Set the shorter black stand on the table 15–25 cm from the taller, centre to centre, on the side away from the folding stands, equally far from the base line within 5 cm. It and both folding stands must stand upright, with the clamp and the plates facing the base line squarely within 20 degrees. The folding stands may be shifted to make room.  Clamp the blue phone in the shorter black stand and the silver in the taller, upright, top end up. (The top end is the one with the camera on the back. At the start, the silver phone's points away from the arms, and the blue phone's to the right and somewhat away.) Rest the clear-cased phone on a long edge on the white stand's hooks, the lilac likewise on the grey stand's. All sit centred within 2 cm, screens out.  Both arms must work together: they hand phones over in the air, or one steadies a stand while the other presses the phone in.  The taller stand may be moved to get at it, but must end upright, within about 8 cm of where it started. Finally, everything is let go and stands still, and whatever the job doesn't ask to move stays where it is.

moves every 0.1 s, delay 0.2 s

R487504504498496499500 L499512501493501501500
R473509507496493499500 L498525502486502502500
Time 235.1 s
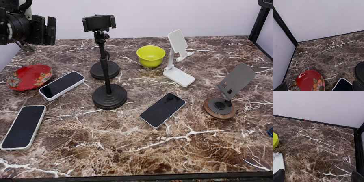C542 R595543391478551583597503523095 L428554379486535592597524506095

R451516511492487497500 L496542499475502502500
R434517514491483496500 L492550497468502501500
R426513512492481495500 L490548490464500498500
R425510510494481494500 L489549482462500496500
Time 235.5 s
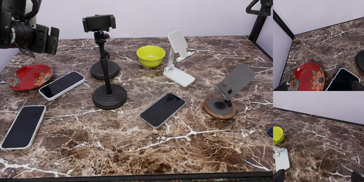C542 R585550392471558577595504532095 L427564378486549586596528500095

R427511503494482493500 L489547472460498494500
R427513499495482492500 L489545465459496493500
R434513495496484493500 L489538459459494492500
R442512493497485493500 L490532455459492491500
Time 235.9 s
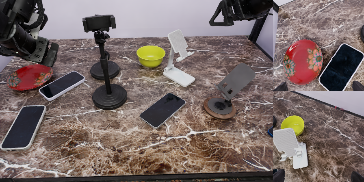C542 R560558392460567562586504551095 L423579374486577562596525491095

R459505495498489494500 L490524451460490490500
R471499498500493496500 L491518448460488490500
R485492502502496498500 L494510448462487490500
R493489503503498499500 L496504449463487490500
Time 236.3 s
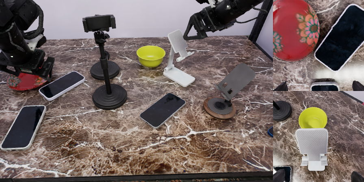C542 R542566388455574550577503564095 L420589363489595528599514491095

R497488505503499499500 L498499457470489492500
R497487506504499500500 L499496465476491493500
R497487506504499500500 L501494476485493495500
R497487506504499500500 L501493485490495497500
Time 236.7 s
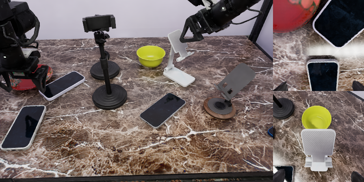C542 R540567387456575548576503565095 L418592352496600497600504499095

R497488505503499500500 L501493491494497498500
R498493503 L500493495496497499500
L500494496497498499500
R500503499 L500494497497498499500
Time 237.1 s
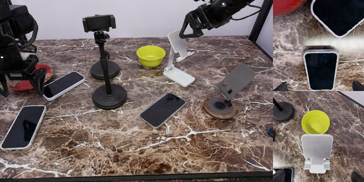C542 R540563389455573551575501566095 L418592348499599489600502501095

R500503499 L500495498498498499500
L499497498
L499500498
hold
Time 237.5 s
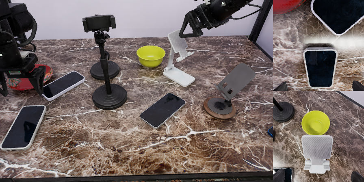C542 R540564389455574550575501566095 L419590348500599488600501503095

hold
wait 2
R492511507
R485522514
R480530520
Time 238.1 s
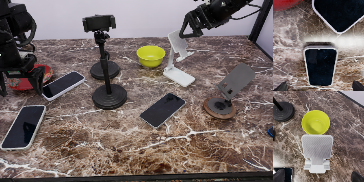C542 R540564389455574550575501566095 L418590347500599486600500503095

R478531525
R482519523503501502500
R485507522505502504500
R490496517506502504500
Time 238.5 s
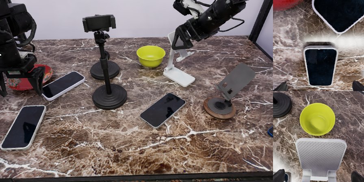C542 R535576392457578546574501567095 L418590347500599486600500503095

R493492512505502504500
R495491509504502503500
R496492507503501503500
R497494506502501503500
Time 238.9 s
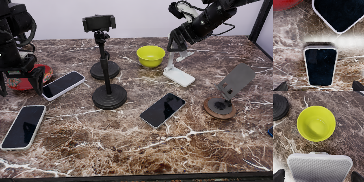C542 R533578395457576548574500567095 L418590347500599486600500503095

R497495505502501503500
R498496504502501502495
R499497503501501502495
R499499502500501501494
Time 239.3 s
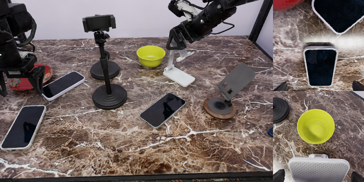C542 R532577396456575549574500567094 L418590347500599487600500503095

R500500501500501501494
R500500500500500500494
R501501499500500500494
R501501499500500500494
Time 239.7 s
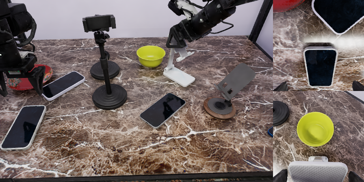C542 R531576397455574550575500566086 L418590347500599487600500503095

R501501499499500500494
R501501499499500500494
R501501499499500499494
R501502499499500499494
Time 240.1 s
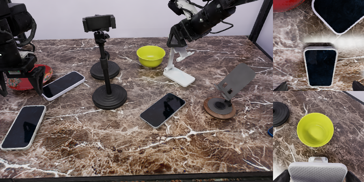C542 R531576397455573551575500566078 L418590347500599487600500503095

R501501499499500499494
R501501499499500499494
R501501499499500499494
R501501499500500500494
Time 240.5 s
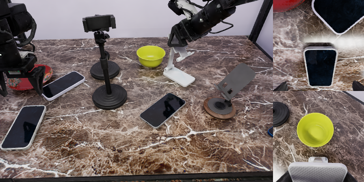C542 R531576397455573551575500566070 L418590347500599487600500503095

R501501499500500500494
R500501499500500500494
R500501499500500500495
R500501499500500500495
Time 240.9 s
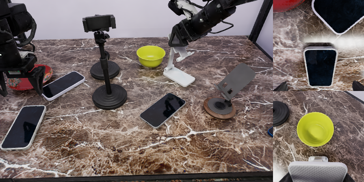C542 R531576397455574550575500566065 L418590347500599487600500503095

R501501500500500500507
R501501499
R500501500
R500501499
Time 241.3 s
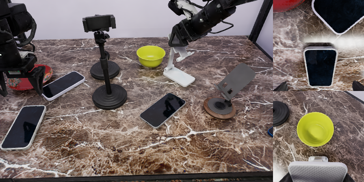C542 R531576397455574550575500566065 L418590347500599487600500503095

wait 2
R501489499500501500500 L501510499
R502477499499503500500 L501521498
R507478498497515499500 L501534497
R512479497495528499500 L502541500
R515480497498538500500 L503537505
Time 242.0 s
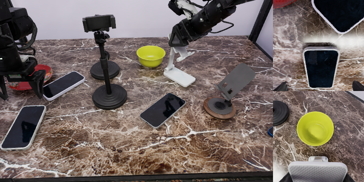C542 R532576396457575550576501565065 L418594346500599485600501503095

R518479496501544501500 L504530509504501499500
R523476497505547502500 L504520512505501499500
R529474497508549502500 L504515511505501499500
R527482499508538502500 L503509509504501499500
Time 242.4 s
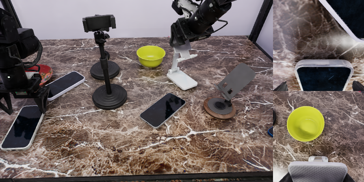C542 R534576394475579556592501540065 L418606343499598483600501503095

R522490502508528502500 L503505506503501499500
R517495505508517502500 L503501505
R512501504507511501500 L502500503
R509500503506507500500 L502500502
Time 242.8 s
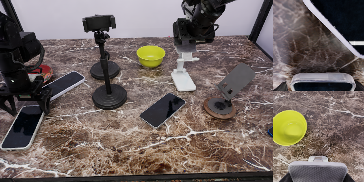C542 R538576393494577563600500509065 L418609345500599485600501503095

R507499501503504499500 L502500502
R507499499502503499500 L502500501
R506499498
R506499498
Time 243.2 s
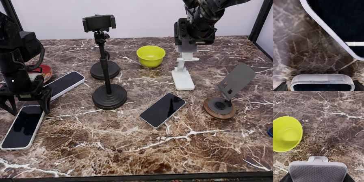C542 R539576395496574567600502504065 L418609346500599486600500503095

R506499498
R506499498
R505499498
R505499498
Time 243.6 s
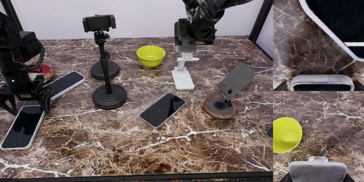C542 R540576395497574567600502503065 L418609346500599486600500503095

R504499498
R503499498
R502499499
hold
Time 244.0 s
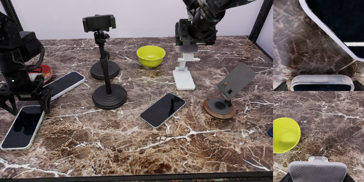C542 R541576394498573568600501502065 L418609346500599486600500503095

hold
hold
hold
hold
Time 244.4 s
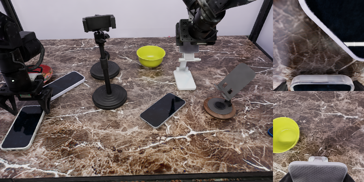C542 R541576394499573568600500501065 L418609346500599486600500503095

hold
hold
R499499500500499500530 L500500500500500500466
R499499500500499500530 L500500500500500500466
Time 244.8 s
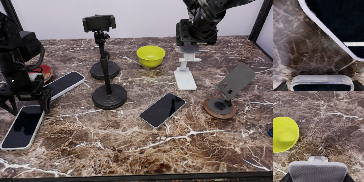C542 R541576394499574568600500501065 L418609346500599486600500503095

R498499501500499500521 L500500500500500500478
R498498501 L499500500500500501486
R498490493 L499500500500500501486
R498481486 L499500500500500501486
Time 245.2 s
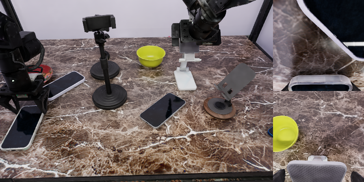C542 R542576394499574567600500501094 L419609346501599486600500503076

R500472474499503503500
R502467465497507505500
R511479465492517509500
R518491470488526512500
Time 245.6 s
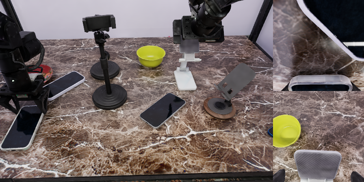C542 R542571389498574567600500502094 L419609346501599486600500503076

R524501474485534514500
R524506472483537514500
R524506470482538515500
R524507469481539515500
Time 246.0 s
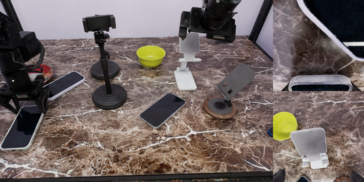C542 R546567380503580560598509482094 L419609346501599486600500503076

R525508468481540515500
R526507468481541514500
R525506466481541513500
R523503465481542513500
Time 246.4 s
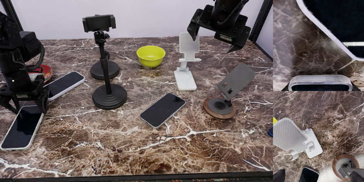C542 R553567372511589544584515449094 L419609346501599486600500503076

R522500464482542512500
R522498463482543511500
R521495463483541510500
R519494464483539509500
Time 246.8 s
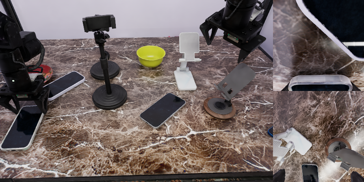C542 R560568364514596526558513420094 L419609346500599486600500503076

R515495470486532507500
R510496476488526505500
R505498483491517503500
R503499488493511502500
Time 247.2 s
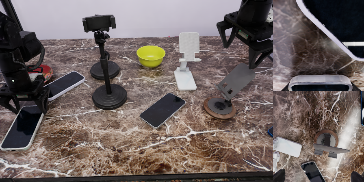C542 R566567356512599510528506404094 L419609346500599486600500503076

R502499492495507501500
R502499494495505501500
R502499495496505500500
R502499495496504500500
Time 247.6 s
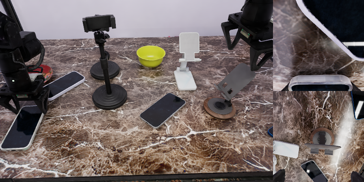C542 R566567354511599506520503402094 L419609346500599486600500503076

R502499496497503500500
R501500498497502500500
hold
hold
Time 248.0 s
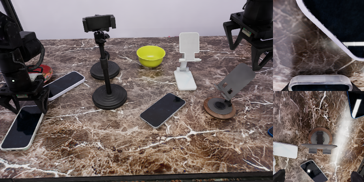C542 R567566353511599503517501401094 L419609346500599486600500503076

R499503501
R499504501
R499504501
R499502501
